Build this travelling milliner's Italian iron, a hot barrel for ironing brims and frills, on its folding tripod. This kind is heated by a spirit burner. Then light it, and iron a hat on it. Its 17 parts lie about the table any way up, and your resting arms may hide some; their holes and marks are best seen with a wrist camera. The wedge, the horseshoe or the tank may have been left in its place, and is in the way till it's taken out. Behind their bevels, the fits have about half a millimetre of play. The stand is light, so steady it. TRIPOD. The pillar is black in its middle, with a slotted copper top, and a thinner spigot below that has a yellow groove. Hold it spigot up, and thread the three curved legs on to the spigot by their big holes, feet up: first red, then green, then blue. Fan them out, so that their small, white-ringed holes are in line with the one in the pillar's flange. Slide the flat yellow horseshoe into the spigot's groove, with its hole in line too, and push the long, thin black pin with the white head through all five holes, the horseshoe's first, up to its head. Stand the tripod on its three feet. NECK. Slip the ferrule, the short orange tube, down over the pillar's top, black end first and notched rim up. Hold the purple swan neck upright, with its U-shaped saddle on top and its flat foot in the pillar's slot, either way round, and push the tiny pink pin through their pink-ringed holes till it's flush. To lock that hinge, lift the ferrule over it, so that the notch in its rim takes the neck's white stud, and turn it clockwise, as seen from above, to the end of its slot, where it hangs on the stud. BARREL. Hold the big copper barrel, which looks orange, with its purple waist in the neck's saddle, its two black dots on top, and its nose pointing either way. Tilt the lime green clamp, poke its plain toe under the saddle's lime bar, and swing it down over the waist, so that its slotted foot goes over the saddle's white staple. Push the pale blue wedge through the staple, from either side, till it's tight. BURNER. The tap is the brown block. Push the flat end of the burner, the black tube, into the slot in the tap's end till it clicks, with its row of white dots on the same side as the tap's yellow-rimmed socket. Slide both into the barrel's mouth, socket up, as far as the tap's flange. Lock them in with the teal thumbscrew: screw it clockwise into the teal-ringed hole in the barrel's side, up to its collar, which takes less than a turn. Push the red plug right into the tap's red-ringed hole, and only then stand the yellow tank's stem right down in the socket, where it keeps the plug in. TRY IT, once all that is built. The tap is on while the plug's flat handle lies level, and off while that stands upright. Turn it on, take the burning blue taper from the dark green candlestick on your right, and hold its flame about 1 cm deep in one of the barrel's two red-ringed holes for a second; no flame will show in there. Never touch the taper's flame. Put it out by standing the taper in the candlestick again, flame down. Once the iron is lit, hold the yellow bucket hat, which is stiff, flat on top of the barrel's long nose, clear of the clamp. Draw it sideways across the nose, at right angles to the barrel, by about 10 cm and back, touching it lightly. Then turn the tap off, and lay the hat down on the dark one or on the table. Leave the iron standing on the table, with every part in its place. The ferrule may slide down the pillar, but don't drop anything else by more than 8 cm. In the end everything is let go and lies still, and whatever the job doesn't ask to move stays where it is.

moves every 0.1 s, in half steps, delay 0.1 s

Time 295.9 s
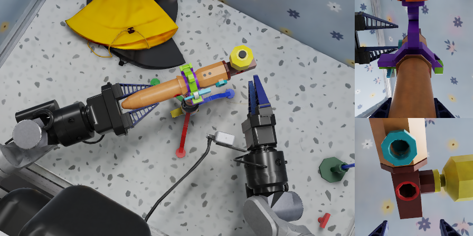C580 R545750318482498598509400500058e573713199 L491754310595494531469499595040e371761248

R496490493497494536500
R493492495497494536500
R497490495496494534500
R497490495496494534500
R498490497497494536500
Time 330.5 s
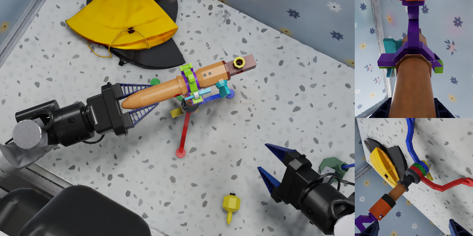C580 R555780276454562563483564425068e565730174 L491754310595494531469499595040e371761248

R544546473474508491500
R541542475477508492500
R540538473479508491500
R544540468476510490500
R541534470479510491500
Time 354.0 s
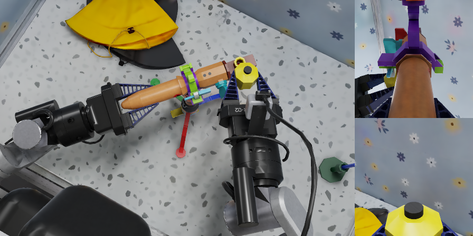C580 R537727317496520598600503503045e568730193 L491754310595494531469499595040e371761248

R499494523511498499490
R501496518510498497490
R501494522514498497490
R500498521511500499490
R503498517508500498490
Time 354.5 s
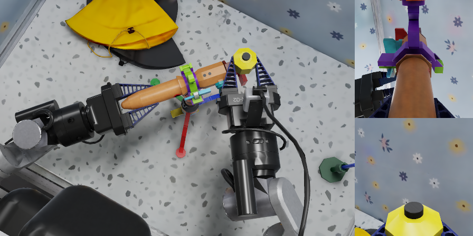C580 R537725324494508600600501506045e564737195 L491754310595494531469499595040e371761248

R499496514508498498490
R501498513508500498490
R501496513508500498490
R501496513506500499490
R501498511
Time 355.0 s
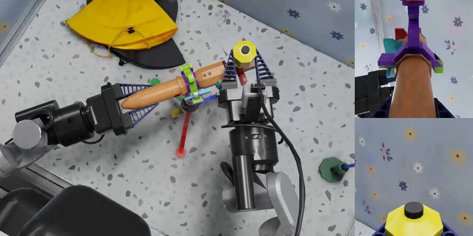C580 R537725327494501600600499506045e561741197 L491754310595494531469499595040e371761248

R500498504
R501494502
R501494502
R501494502
R500494500
hold
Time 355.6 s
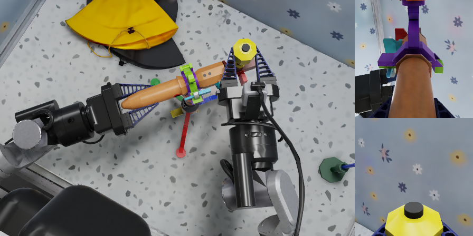C580 R537725328494501600600499506045e561742198 L491754310595494531469499595040e371761248

hold
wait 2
R500506500502500499490
R500510500
R500518500502500499490
R500518500
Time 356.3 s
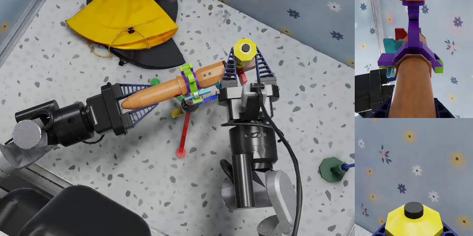C580 R537725328494499600600497506045e560743197 L491754310595494531469499595040e371761248

R500516500
R500508500
R497504499
R497504499
hold
hold
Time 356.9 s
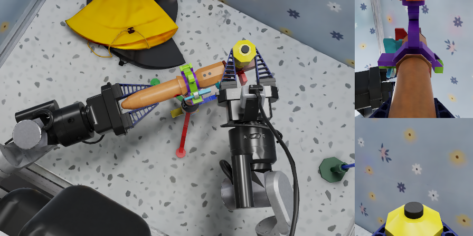C580 R537727328494498600600497506045e559744196 L491754310595494531469499595040e371761248

R500506500
R500512500
R500514500
R500514500
R500512500
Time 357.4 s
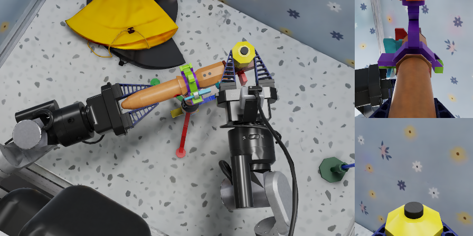C580 R537729328494499600600497506045e558745196 L491754310595494531469499595040e371761248

R501512502
R501512502
R500514500
R500514500
R500514500
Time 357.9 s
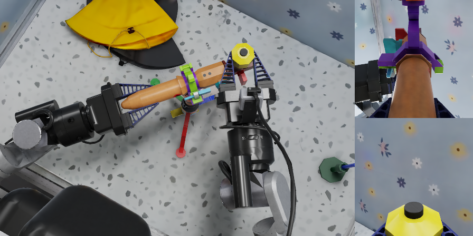C580 R537732328494499600600497506045e557747195 L491754310595494531469499595040e371761248

R500514500
R500514500
R500512500
R500514500
R500512500
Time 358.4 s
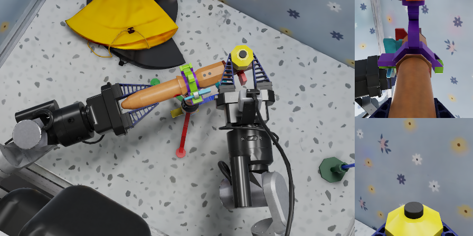C580 R537735328494499600600497506045e556748194 L491754310595494531469499595040e371761248

R500508500
R500506500
R500506500
R500506500
R500506500
R500506500
R500500500
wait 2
